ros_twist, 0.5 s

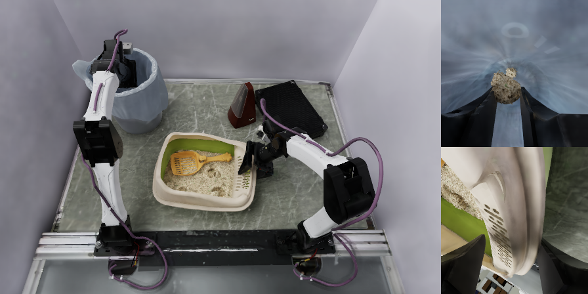R 229 -116 86, 4 53 -85, -9 -84 -53, 60. L 581 343 171, 67 5 -74, 6 -100 -2, 29. Camera -177 8 946, 52 -3 -86, -1 -100 2

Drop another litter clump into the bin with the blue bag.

right_twist: {linear: {x: 0.000, y: 0.000, z: 0.000}, angular: {x: 0.00, y: 0.00, z: 0.00}}
right_gripper: {position: 0.021}
left_twist: {linear: {x: 0.000, y: 0.001, z: -0.004}, angular: {x: 0.00, y: 0.00, z: 0.00}}
left_gripper: {position: 0.045}
